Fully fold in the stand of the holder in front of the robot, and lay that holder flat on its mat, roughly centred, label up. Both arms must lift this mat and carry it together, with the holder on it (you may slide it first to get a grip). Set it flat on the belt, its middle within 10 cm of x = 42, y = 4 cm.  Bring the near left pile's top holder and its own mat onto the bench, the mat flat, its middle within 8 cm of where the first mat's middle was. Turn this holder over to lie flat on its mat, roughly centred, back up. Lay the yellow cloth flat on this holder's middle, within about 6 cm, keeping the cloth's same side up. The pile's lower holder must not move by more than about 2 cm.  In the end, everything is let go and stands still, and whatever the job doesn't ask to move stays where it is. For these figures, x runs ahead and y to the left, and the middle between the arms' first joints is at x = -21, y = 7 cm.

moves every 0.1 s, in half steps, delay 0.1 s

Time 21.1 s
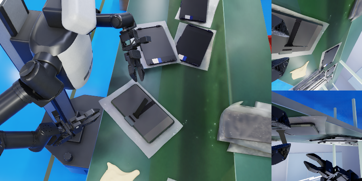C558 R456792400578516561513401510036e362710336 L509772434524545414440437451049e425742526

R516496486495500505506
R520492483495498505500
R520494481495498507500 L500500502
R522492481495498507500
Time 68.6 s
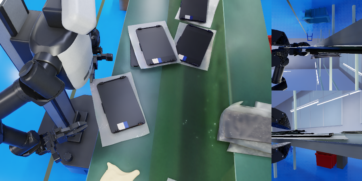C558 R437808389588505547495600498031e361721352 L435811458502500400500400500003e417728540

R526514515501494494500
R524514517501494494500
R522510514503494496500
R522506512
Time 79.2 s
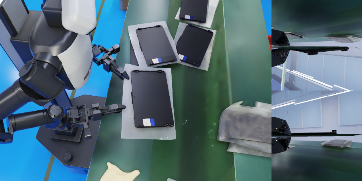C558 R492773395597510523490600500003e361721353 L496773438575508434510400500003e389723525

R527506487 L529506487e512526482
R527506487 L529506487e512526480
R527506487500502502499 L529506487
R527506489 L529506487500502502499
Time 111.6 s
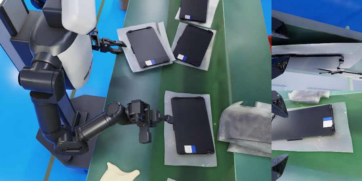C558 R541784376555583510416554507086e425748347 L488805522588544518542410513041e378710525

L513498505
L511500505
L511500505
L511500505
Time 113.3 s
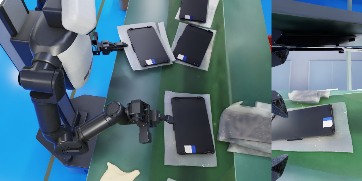C558 R541784376555583510416554507086e425748347 L492799523597510521510401503003e381720519

L500486496501500494500
L500470498503502488500
L500460498504502483498e505498509
L502454498506500481498e505500509
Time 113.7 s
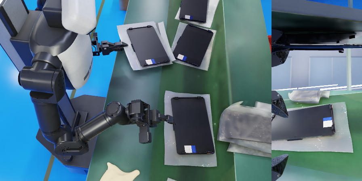C558 R541784376555583510416554507086e425748347 L491796523598504521504400501003e382721518

L503472496503500488498
L503486494499502494498
L503490496
L504490498
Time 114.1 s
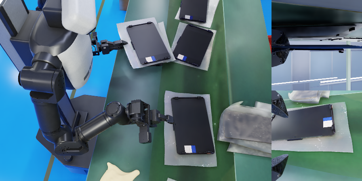C558 R541784376555583510416554507086e425748347 L491793523598500521500400500003e382721519

L502492498
L504492498
L502494498
L502494498
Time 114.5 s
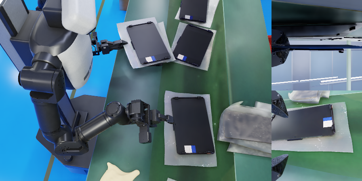C558 R541784376555583510416554507086e425748347 L492792523598499520499400500003e382720520

L502496500
hold
hold
hold
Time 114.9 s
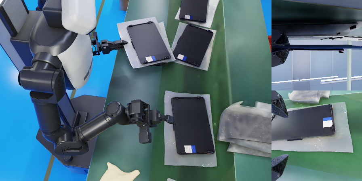C558 R541784376555583510416554507086e425747346 L492792523598499520499400500003e382720520

hold
R492500501498496498500 L495500489502502500498
R486500500496492498500 L491500477500506500498
R482500500496490497500 L486502469500510500498
R482498498496492497500 L486502469500510500498
R480498498496492498500 L488502469500510500498
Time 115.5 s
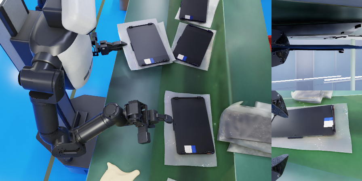C558 R538784375556582511417556500086e422746343 L490791518599498515498400499003e382720520

R482498500496490497500 L486502469498510502498
R482498498496490497500 L486502469498510502498
R486500500496494498500 L491500479500506500498
R488498499498494496500 L491498477500506500498
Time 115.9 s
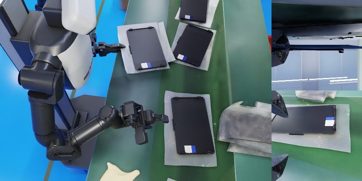C558 R535784375556582512418557494086e418745340 L488792513600498509498400500003e382718521

R486498500498492496500e485486476 L489500473500508500498
R480500498496492498500e483484474 L486502469500510500498
R482498500494492497500 L488502469500510500498
R480500502496490497500 L486502469498510502498
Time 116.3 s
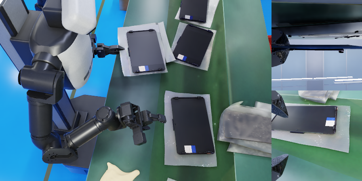C558 R532783375557581512420559488086e415742336 L486791508600498503498400499003e382718522

R480500500496490497500 L486500469498510502498
R482500498496492497500 L488500469500510500498
R486498500498494498500 L491500477500506500498
R486498500496494498494 L491502477498506500498
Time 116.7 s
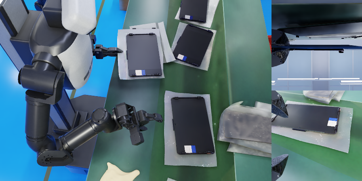C558 R528784375558580514422560481086e411740332 L484791502600498496498400500003e382717523

R486498500496492497494 L491502473498508500498
R482500500496490497495 L488500469500510500498
R480500498496490498500 L488500469500510502498
R482498498496490498500 L486502469500510502498
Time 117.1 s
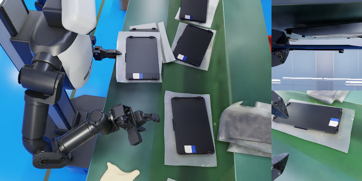C558 R525784375558580515424560475080e408737329 L482791497600498491498400500003e382717523

R482498500496492497500 L488502467500510500498
R482498500496492497500 L488502467498510500498
R486500502498492498500 L491500477498506500498
R488498497498494498500 L493500479500506500498
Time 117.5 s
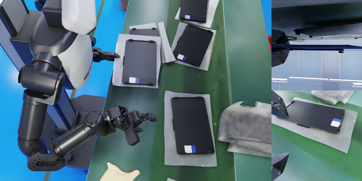C558 R521784375559579516427561469080e405734326 L480791492599498485498400500003e382716524

R484498498496492497500 L493500473500508502498
R480498500496490497500 L490502469500510502498
R480500500496490497500 L490502469500510500498
R482498500496492497500e483486490 L490502469498510500498
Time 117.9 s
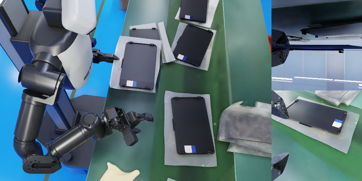C558 R518783374560578517430561463080e402730323 L478791487598499478499400499003e382716525

R482500498496492498500e483486492 L490500467498508500498
R482498498496490497500 L490500467500508500498e495500495
R488498497496494497500 L493502477500506502498
R486500500496494498495 L493504479500506502498
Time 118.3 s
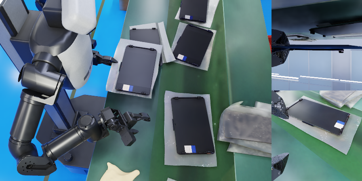C558 R515783374560578518434561457080e399727320 L476791481596499473499400500003e383716525

R484498502496492498495 L493502475500508502498
R482498500496490497500 L490502469498510502498
R480498500496490497500 L492500467498510500498
R480500498496492498500 L492500467500510500498
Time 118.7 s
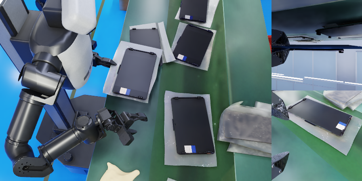C558 R511783374561577519438561451076e397722317 L475791475594499466499400500003e383716526

R482500500496492497500 L492502467500510502498
R482500500496490497500 L492502467498510502498
R484500500498492498500 L495498474498506500498e497502492
R486498500498494498500 L495500476500506500498e495502493
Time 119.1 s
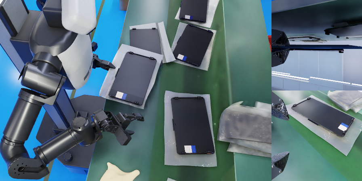C558 R508783373561577521442561446076e396718314 L473792470592499461499400500003e384717526

R484498500496492498500 L495502474500506502498
R480498500496490497500 L492504471500508502498
R482498500496490497500 L492502467498510502498
R480502500496492498500 L494502466500510502498
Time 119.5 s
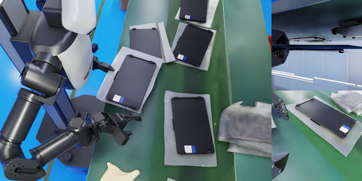C558 R505783373561576522446560441076e395713312 L472792466590500456500400500003e384717525

R482500500496492497500 L492502467500510502498
R480500500496490497500 L494500466498510500498
R484500500496492498500 L495500474498506500498
R486500500496494498495 L495502476500506502498
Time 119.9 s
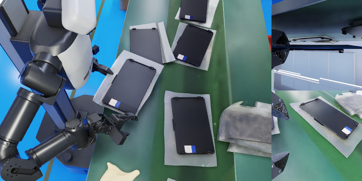C558 R501783373561576523451559436076e394708309 L471792460587501450500400500003e385718526

R484498502496492498495e491482495 L494504470500508502498
R480498500496490498500 L496502466500510502498
R482498500496490497500 L494502466500510502498
R480500500496492497500 L494502466500510502498e497504494
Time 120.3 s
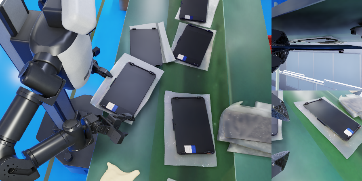C558 R498783373561575524456558432071e393704308 L469793455583503445502400498003e385719526

R478500501496492498500 L494502466500508502498e497506492
R480500500496490498500 L498502470500506502498
R488498499498492498500 L499500476
R484500500498494498500 L497500474500506502498
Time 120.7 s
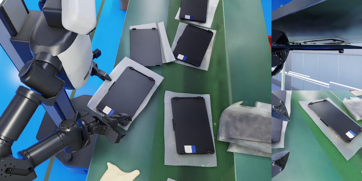C558 R495783373561575526461557428071e392699307 L468794449580504441503400497003e386720526

R482498500496492497500 L496502470500508502498
R478500501496490497500 L496502466500510502498
R478500501496490497500 L496502466500510502498
R476500501494490499500 L494502466500510502498
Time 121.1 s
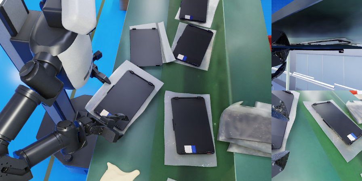C558 R491783373561574527467555424071e390696306 L467795444577506436504400496003e387721526

R478500501496490498500 L494502464500510502498
R484498500498492496500 L497502472500506502498
R479500496496490497495 L497504472500506504498
R472500499494488497495 L496508470500508504498
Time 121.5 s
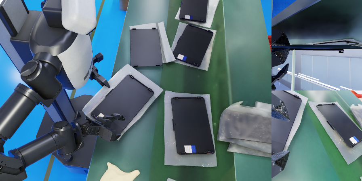C558 R486783372561574529475553419069e386692307 L466797438572508431506400494003e389723526

R469498498492486497500 L496506466500510504498
R469498498494486497500 L496510468502508504498e501508490
R477498497496490497500e469490514 L495506474502506504498e497506488
R475500497494490497500 L499506478500504504498
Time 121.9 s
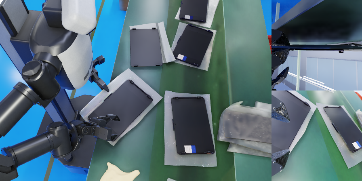C558 R481783372559574531483550415066e381689309 L464799433568511428508401492003e389724525

R474498499493488495500 L502510480502504504498
R470498500493486495500 L499512476502506504498
R468500498494486497500 L495512474502506504498
R476500499494490497500 L495510478
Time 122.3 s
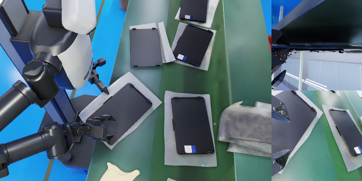C558 R476782372559573534493546411066e376686312 L465801430565514425509401490003e390725524

R476500499494490497495 L496506486
R472498499496486497495 L497504492
R469498498494486497500 L498504496
R469500496492488497500 L498504496
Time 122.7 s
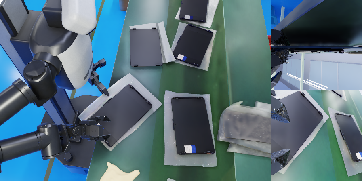C558 R470782371558573535503542409062e372682314 L465801429565514425509401490003e390726524

R474500501496490497500 L498502496
R474500499496488497500
R473498497494486497500
R469500496492486497500
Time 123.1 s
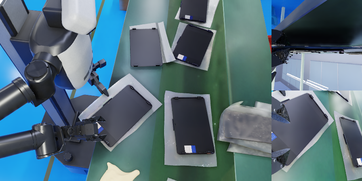C558 R464782371557573538514537408062e369678317 L464801428565514425510401490003e390726523

R469500498493486495500
R476500499496490497500
R473500497494490497494
R471498497494488497494
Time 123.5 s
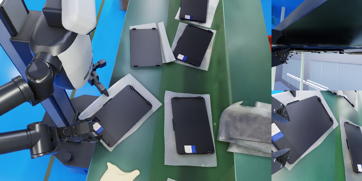C558 R459782371555573539523532408059e367673319 L464801428565514425510401490003e390726523

R470500500494488497500
R471500497493486495500
R474500499496490497500
R471502495494490499500
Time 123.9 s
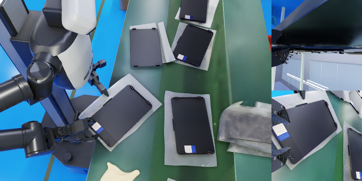C558 R454782371554573541532527409056e365669321 L464801428565514425510401490003e390726523

R472500499494488497500
R469500498492486497500
R468502498494486497500
R473500497496490497500
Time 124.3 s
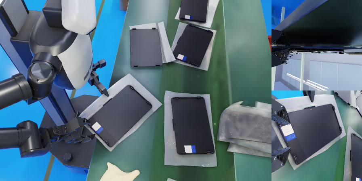C558 R448782371552574543542521412056e364665323 L464801428565514425510401490003e390726523

R473502495494490499495
R469500498494488497495
R469500498493486495500
R465502496492486497500
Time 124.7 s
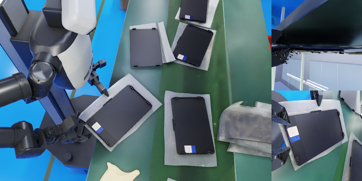C558 R444782370551574544549516415052e364662324 L464801428565514425510401490003e390726523

R473502497494490499500
R475500497496490498500
R475500497496490497500
R473502497494490497500e490490515
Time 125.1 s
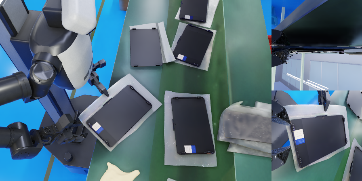C558 R439781370549575545557511418052e363660325 L464801428565514425510401490003e390726523

R476502499494490499500e490490515
R480500498496492498500
R484498498496492497500
R484500498496494498500
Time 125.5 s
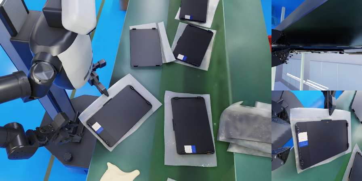C558 R435781370548575545562507422052e362658327 L464801428565514425510401490003e390726523

R486500498498496498495
R486500498498494498495
R486502498498494500500
R488500499498496500500
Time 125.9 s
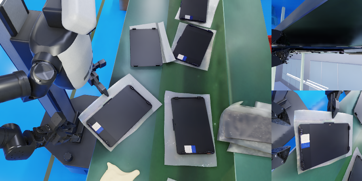C558 R432782370547576546565505424047e362657328 L464801428565514425510401490003e390726523

R490500499498496498500
R490500499498496498500
R490502497496496498500
R490500497496496498500
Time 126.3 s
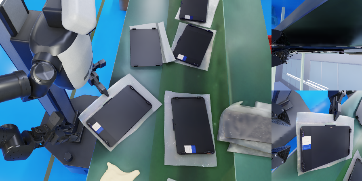C558 R430782370546576546568503427047e362656328 L464801428565514425510401490003e390726523

R490500499498496498500
R490500497
R490500497498496498500
R490500497
